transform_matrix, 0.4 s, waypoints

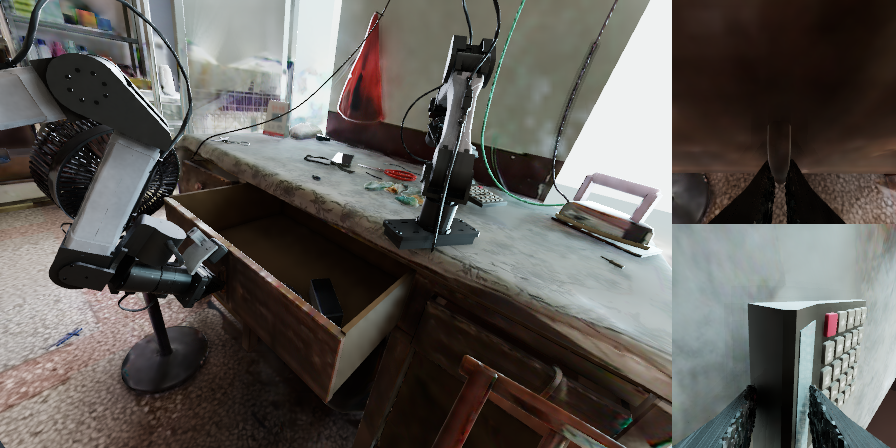R 236 -669 306, -61 -25 -75, -75 -11 65, 34. L 125 14 76, 42 -71 -56, -86 -51 0, 9. Camera -391 -21 498, 82 -35 -44, -32 -94 15
right matrix: 0.244 -0.755 -0.609 0.236 -0.962 -0.106 -0.253 -0.669 0.126 0.647 -0.752 0.306; gripper: 0.034
left matrix: 0.289 -0.859 0.424 0.125 -0.485 -0.513 -0.708 0.014 0.825 -0.001 -0.564 0.076; gripper: 0.009

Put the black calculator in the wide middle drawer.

right matrix: 0.491 -0.693 -0.528 0.253 -0.862 -0.300 -0.407 -0.611 0.124 0.656 -0.745 0.350; gripper: 0.000
left matrix: 0.288 -0.859 0.423 0.125 -0.485 -0.511 -0.709 0.013 0.826 -0.001 -0.564 0.076; gripper: 0.000
